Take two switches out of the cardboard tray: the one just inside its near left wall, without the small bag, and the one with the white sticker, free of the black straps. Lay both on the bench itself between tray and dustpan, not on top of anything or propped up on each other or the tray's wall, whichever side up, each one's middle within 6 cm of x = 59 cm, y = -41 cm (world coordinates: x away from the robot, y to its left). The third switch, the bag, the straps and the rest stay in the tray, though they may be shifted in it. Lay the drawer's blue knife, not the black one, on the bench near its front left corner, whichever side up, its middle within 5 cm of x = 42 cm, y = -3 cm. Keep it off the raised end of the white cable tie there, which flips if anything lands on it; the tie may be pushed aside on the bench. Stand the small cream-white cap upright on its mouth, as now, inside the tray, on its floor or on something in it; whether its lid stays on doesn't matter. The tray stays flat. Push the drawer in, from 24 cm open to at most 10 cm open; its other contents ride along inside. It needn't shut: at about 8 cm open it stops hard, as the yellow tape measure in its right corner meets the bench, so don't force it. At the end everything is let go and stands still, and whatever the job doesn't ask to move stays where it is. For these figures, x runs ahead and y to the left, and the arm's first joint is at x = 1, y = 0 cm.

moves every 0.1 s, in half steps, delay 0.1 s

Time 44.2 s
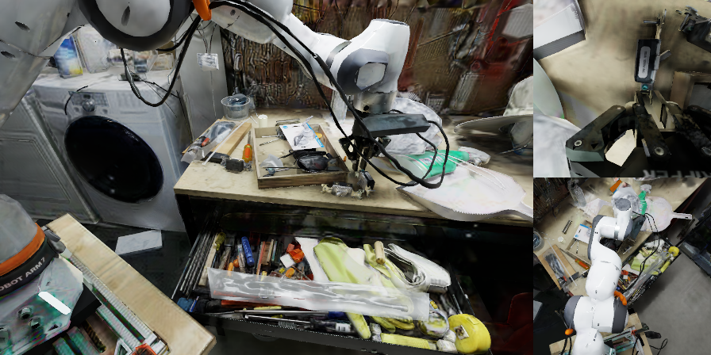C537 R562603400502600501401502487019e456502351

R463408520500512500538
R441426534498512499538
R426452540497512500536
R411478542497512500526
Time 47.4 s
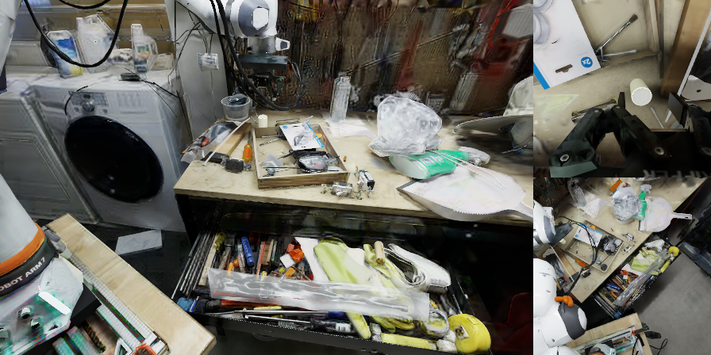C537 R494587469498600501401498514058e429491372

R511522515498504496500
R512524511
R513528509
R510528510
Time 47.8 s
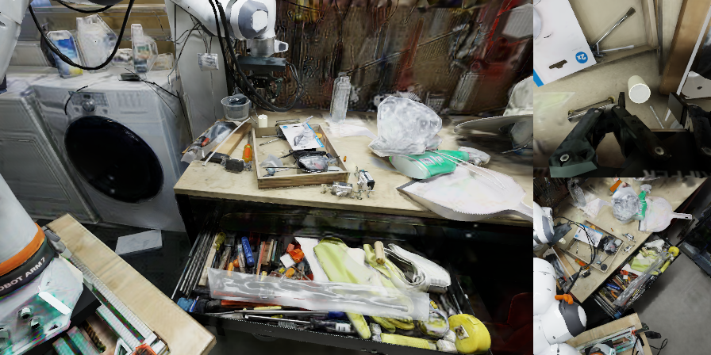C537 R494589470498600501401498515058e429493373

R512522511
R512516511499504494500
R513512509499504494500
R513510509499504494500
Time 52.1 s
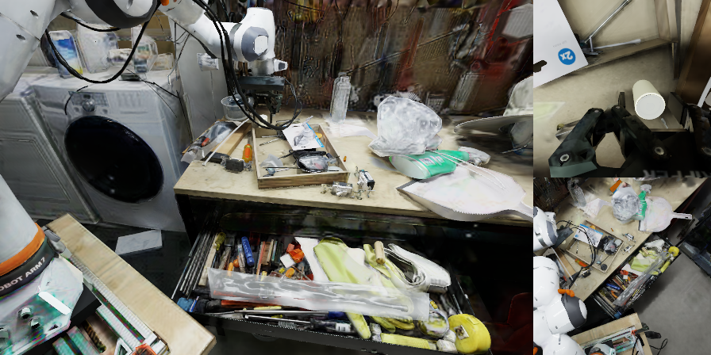C537 R495603472500600500401500516058e432500377

hold
hold
hold
hold
R500500500502500501460
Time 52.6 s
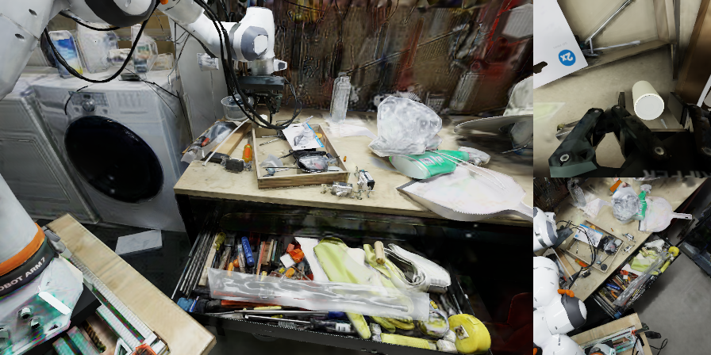C537 R495603472500600500401501516058e432500377

R500500500502500501460
R500500500502500501460
R500500500502500501460
R500498500502500501465
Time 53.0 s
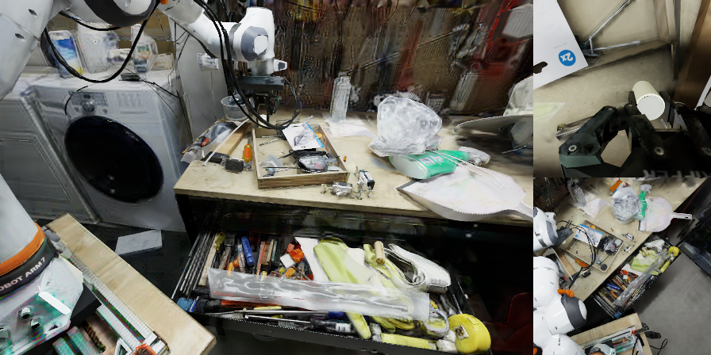C537 R495603472501600500401501516033e432499377

R500500500502500501466
R500500500500500503467
R500500500500500503467
hold
hold
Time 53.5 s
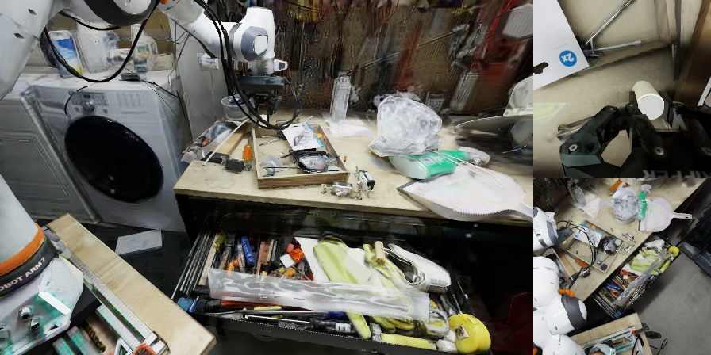C537 R495603472501600500401500517033e432499377

hold
hold
R498484503
R499470502
R499438502
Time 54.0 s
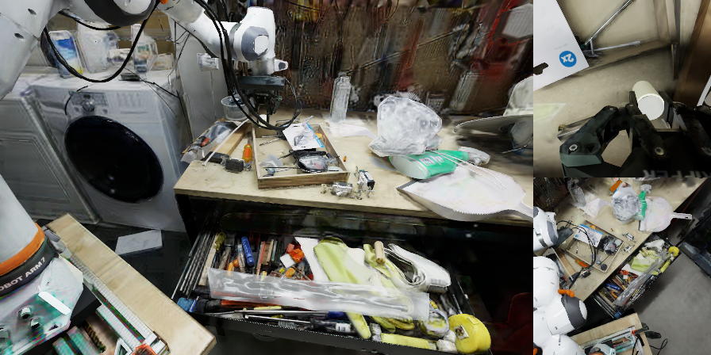C537 R495602472500600501401500517033e432498376

R498412499
R497412498
R495422496
R495452496
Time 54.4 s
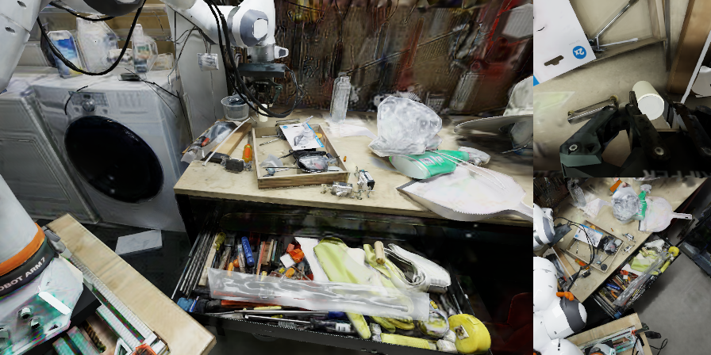C537 R495590472501600502401501517033e430495374

R497480498
R497496498
hold
hold
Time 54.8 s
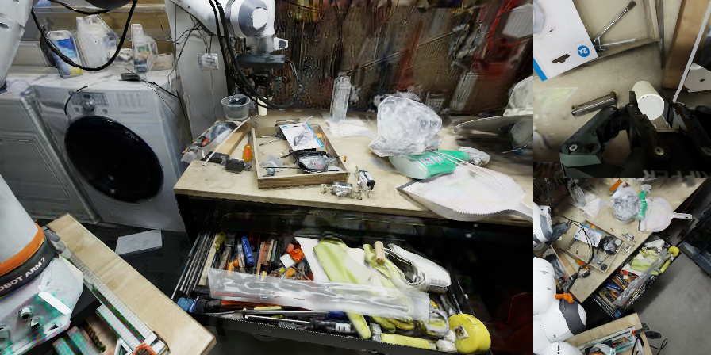C537 R495587472501600502401500517033e430493374

R502502484496496502490
R507500470497494500490
R514500443500490500490
R514500419500488500490
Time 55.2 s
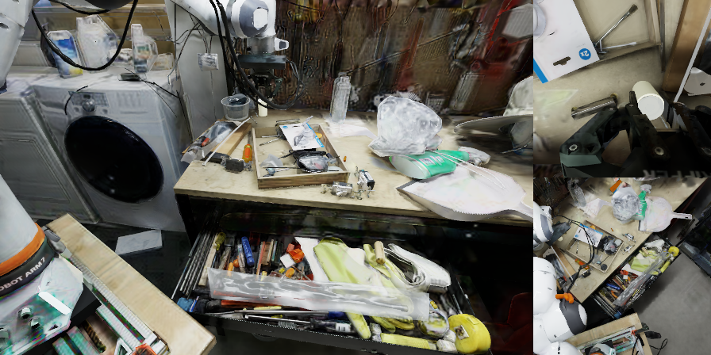C537 R496588469500600500401500514033e430492372

R512496412500488500490
R508494407501486498490
R505494405504484498490
R504496402504484498490
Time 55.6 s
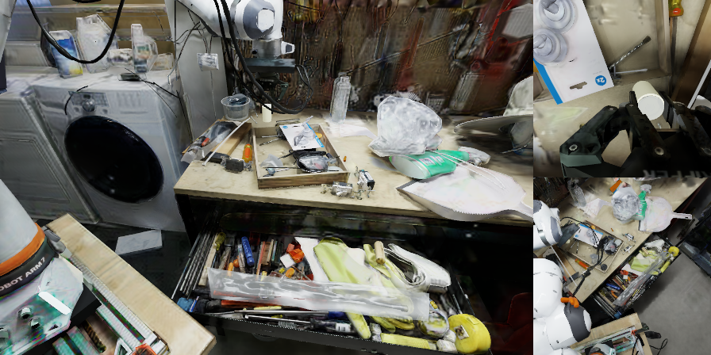C537 R500588457499600498400499508033e430487367

R500496426505488496490
R501496424505488496490
R502496422505488496490
R505496412505486496490
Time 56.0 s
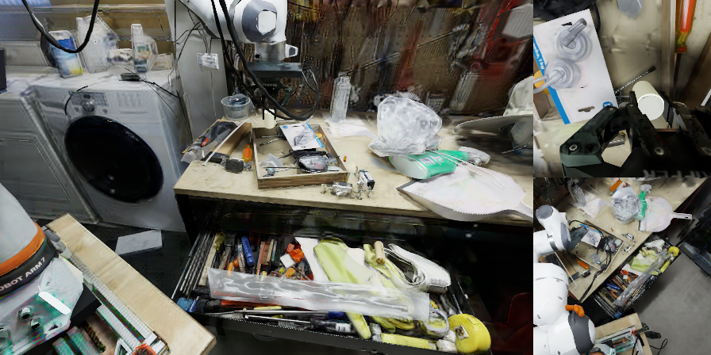C537 R501588445498600498400498501033e429480360

R505496432505490496490
R505514439505490496490
R503528448505490496490
R502532460505492496490
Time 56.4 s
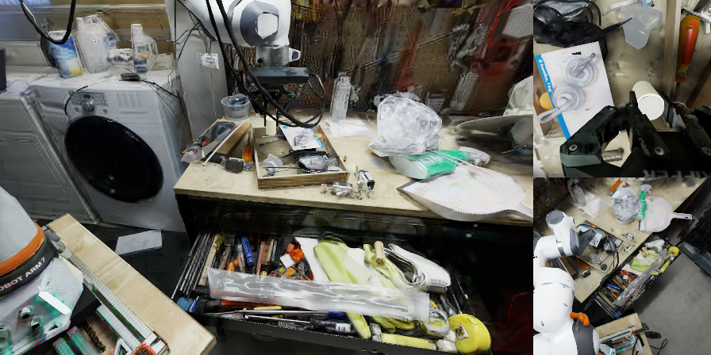C537 R502590434498600498400498496033e428477355

R502538474505496496490
R502536487505498496490
R502534497504498495490
R505530504504498495490
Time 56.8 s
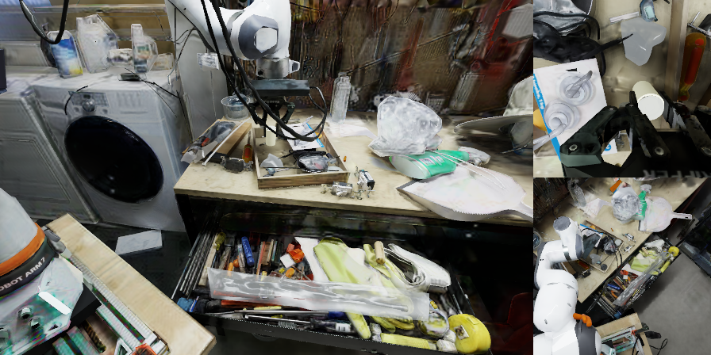C537 R501596430498600498400497494033e428476354

R508528506505500494490
R511526508505500494490
R511526508505500494490
R511526508504500495490
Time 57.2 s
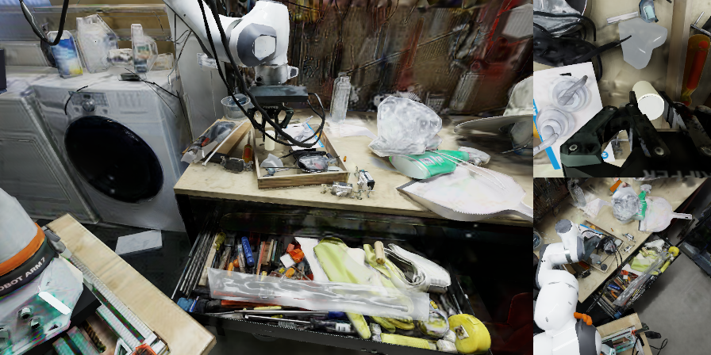C537 R501599429498600499400498494033e429477355

R513526509504500495490
R513524509504500495490
R513518509504500495490
R513512509504500495490
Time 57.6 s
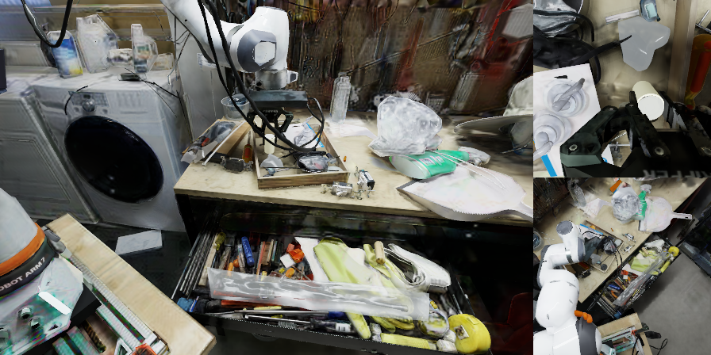C537 R501602429498600498400497494033e429478355

R513508509504500495490
R515506511505500494490
R515506511505500494521
R510506507504500495521
